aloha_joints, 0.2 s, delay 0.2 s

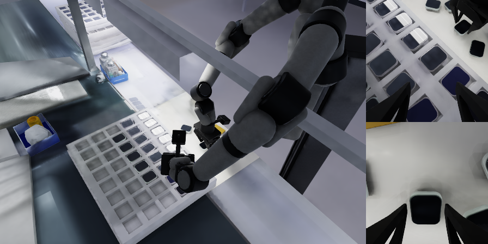R joints -48 1 -85 -78 -79 -58 -48, 283 105 4, 1 0 -100, -79 61 -1, 46. L joints -71 64 -113 -70 51 -39 -45, 335 302 120, 16 -70 -70, -98 -22 0, 55. Camera 170 806 846, 20 -67 -71, -96 -29 0
[-1.233, 1.117, -1.965, -1.219, 0.895, -0.682, -0.778, 0.61, -0.831, 0.019, -1.478, -1.354, -1.375, -1.019, -0.845, 0.51]

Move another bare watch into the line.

[-1.233, 1.117, -1.965, -1.219, 0.895, -0.682, -0.778, 0.60, -0.894, 0.058, -1.470, -1.425, -1.283, -1.019, -0.885, 0.56]
